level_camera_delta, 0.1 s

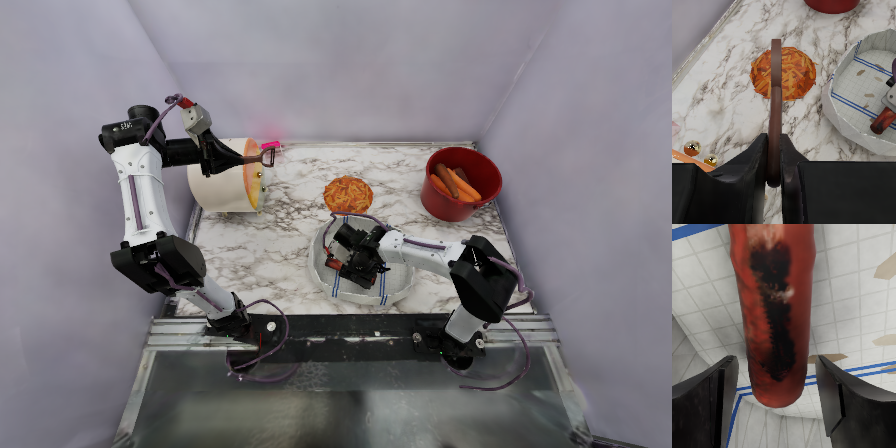R 100 822 274, -12 99 5, 39 0 92, 59. L -240 497 469, 87 26 41, 42 2 -91, 10. Camera 853, 0 87 49, 100 0 0

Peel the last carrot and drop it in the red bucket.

R500502499500500500501 L500500500500500500490
